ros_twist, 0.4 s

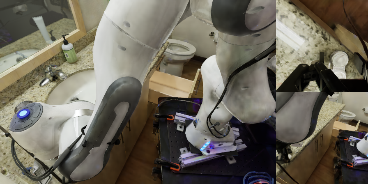R -192 510 10, 0 0 -100, -96 -29 0, 56. Camera -356 276 608, 68 4 -73, 6 -100 0

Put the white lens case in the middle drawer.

twist: {linear: {x: 0.000, y: -0.001, z: 0.000}, angular: {x: 0.00, y: 0.00, z: 0.00}}
gripper: {position: 0.056}
